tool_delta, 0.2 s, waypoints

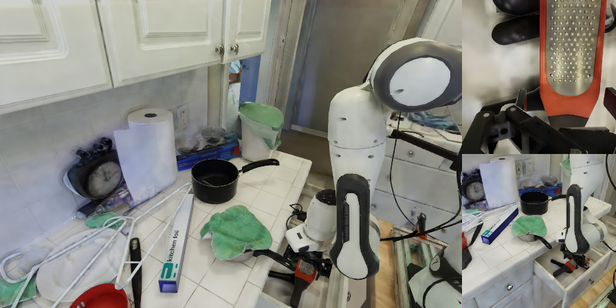R 295 724 452, 3 100 2, 85 -1 -52, 86. Camera 598, 3 52 86, 100 -6 0

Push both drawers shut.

R502503497501502501501
